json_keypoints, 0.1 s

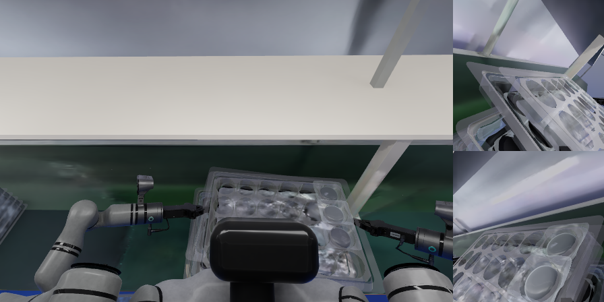R 249 -337 222, 53 72 -44, 48 -69 -55, 0. L 291 102 218, 25 -92 -32, -66 -40 63, 0. Camera -51 31 838, 69 1 -72, 1 -100 -1
{"right": {"points": [186.3, -423.5, 275.1, 244.7, -329.7, 227.2, 254.3, -343.4, 216.2]}, "left": {"points": [261.2, 211.9, 255.7, 284.4, 98.1, 223.9, 297.7, 106.0, 211.3]}}

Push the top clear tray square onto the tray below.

{"right": {"points": [188.8, -417.4, 276.0, 245.4, -322.0, 229.3, 255.3, -335.3, 218.3]}, "left": {"points": [268.7, 212.6, 257.7, 289.5, 98.1, 226.7, 302.9, 105.7, 214.0]}}
